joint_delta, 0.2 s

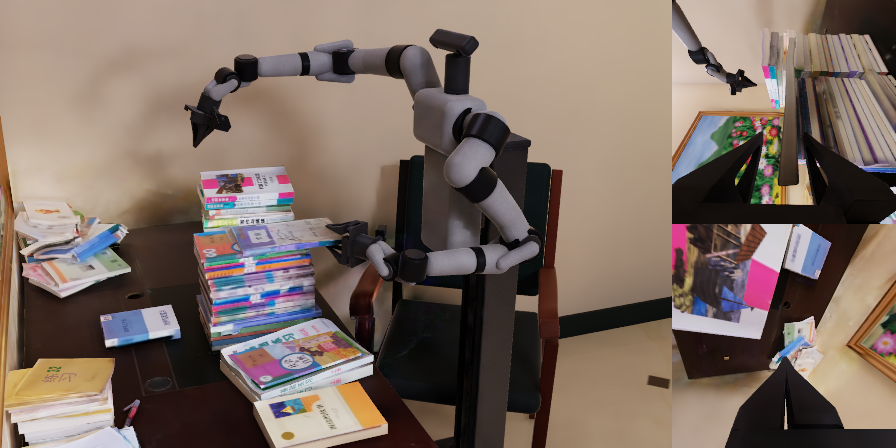R joints -64 66 -46 -82 -15 -10 -68, 548 -400 432, 37 -5 -93, 90 27 34, 0. L joints 47 14 -1 -142 -85 -59 -6, 298 -31 264, 51 -86 1, 0 -1 -100, 49. Camera 922 1696 967, -33 -88 -34, -94 35 0

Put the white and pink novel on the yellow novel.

L498504501504500498495501
